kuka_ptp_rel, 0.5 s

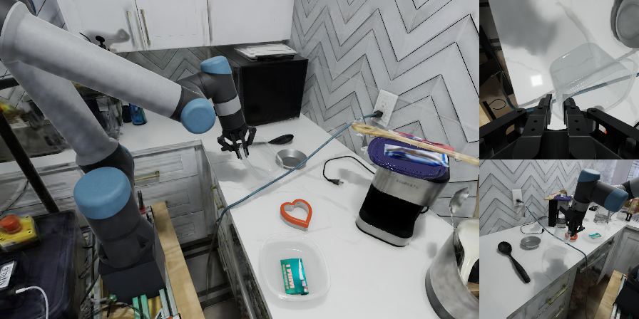R joints -178 -101 135 -136 -97 -81, 392 120 167, 23 -10 -97, 96 -13 24, 14. Camera 179 -496 603, 26 77 -58, 95 -32 -1

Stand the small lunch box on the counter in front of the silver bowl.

PTP_REL {A1 26.08, A2 24.16, A3 -7.63, A4 -6.38, A5 -28.67, A6 13.05}
GRIP(0.3)
